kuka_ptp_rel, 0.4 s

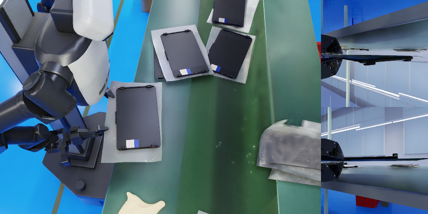R joints 57 -18 29 -91 -88 -19 64, 68 -92 62, 93 37 0, 0 0 -100, 3. L joints 61 20 -19 -95 80 -5 -61, 55 90 62, 85 -53 0, 1 0 100, 3. Camera 404 -660 1242, -7 52 -85, 99 14 0

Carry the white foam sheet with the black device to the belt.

R: PTP_REL {A1 1.43, A2 -2.43, A3 -0.46, A4 -8.61, A5 0.52, A6 0.22, A7 -7.38}
R: GRIP(0.0)
L: PTP_REL {A1 1.41, A2 2.22, A3 1.22, A4 -7.99, A5 1.57, A6 1.53, A7 6.43}
L: GRIP(0.0)
